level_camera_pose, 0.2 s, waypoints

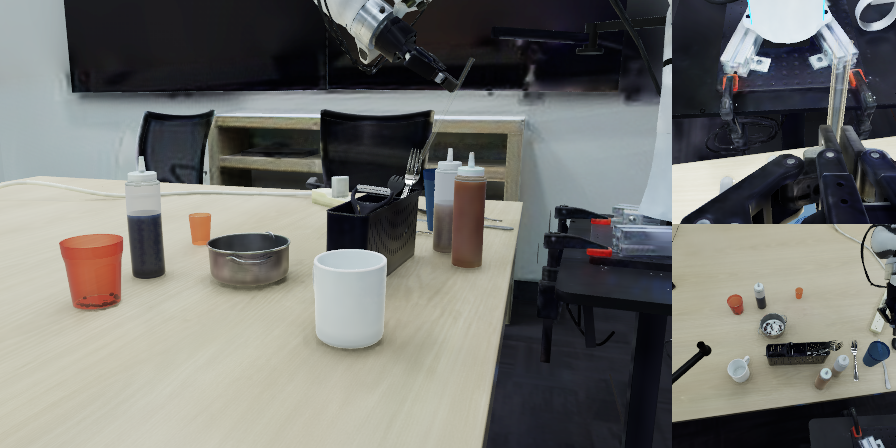R 215 -25 1131, 73 60 -33, -44 4 -90, 8. Camera 257, 0 21 98, 100 0 0
R554494533573560467456504410008

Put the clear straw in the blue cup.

R564491529577550460454500411000
